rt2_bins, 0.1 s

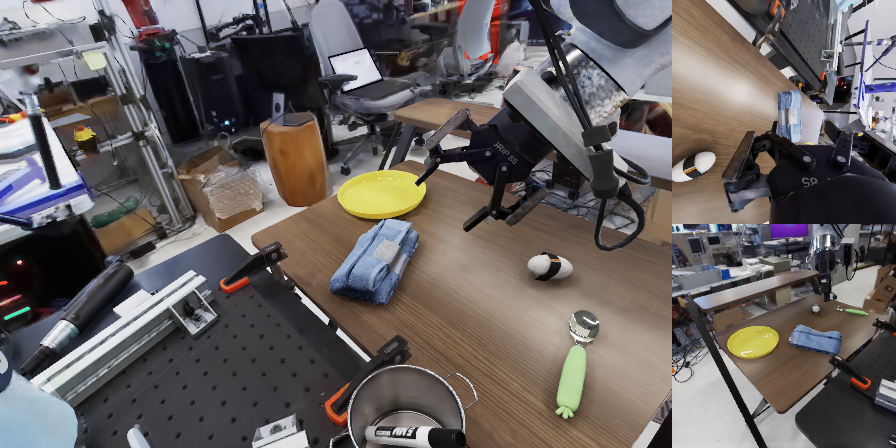R 521 -32 137, -51 49 -70, -31 66 69, 82. Camera 183 -330 411, 43 73 -54, 80 -58 -15

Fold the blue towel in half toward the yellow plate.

0 128 128 127 128 127 129 0
